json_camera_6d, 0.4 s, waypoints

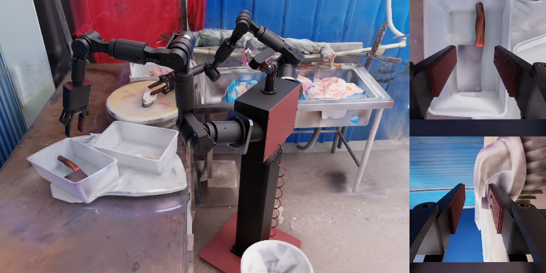R -270 -238 1843, -78 43 -45, 9 80 60, 30. L -506 -22 1397, -27 75 60, 58 -37 73, 48. Camera 1002, 0 -83 -56
{"right": {"position": [-0.270, -0.238, 1.843], "rotation": [-0.616, -0.426, 0.663, 0.091, 0.797, 0.597], "gripper": 0.030}, "left": {"position": [-0.506, -0.022, 1.397], "rotation": [-0.769, -0.545, 0.334, 0.577, -0.367, 0.730], "gripper": 0.048}}

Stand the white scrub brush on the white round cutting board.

{"right": {"position": [-0.257, -0.238, 1.842], "rotation": [-0.614, -0.425, 0.665, 0.093, 0.797, 0.596], "gripper": 0.032}, "left": {"position": [-0.507, -0.022, 1.397], "rotation": [-0.770, -0.548, 0.327, 0.575, -0.374, 0.728], "gripper": 0.049}}
